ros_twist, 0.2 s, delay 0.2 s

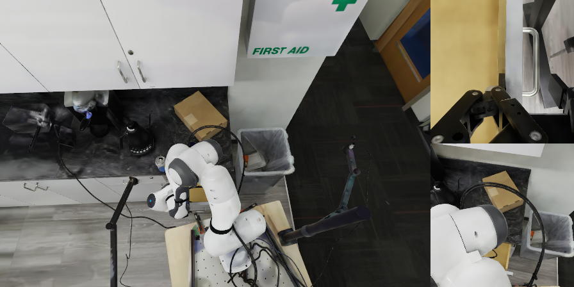R 238 180 -61, -4 -47 -88, -98 20 -7, 53. Camera -60 96 1356, 43 -11 -90, -25 -97 0

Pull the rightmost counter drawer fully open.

twist: {linear: {x: -0.003, y: 0.000, z: -0.002}, angular: {x: 0.00, y: 0.00, z: 0.00}}
gripper: {position: 0.052}
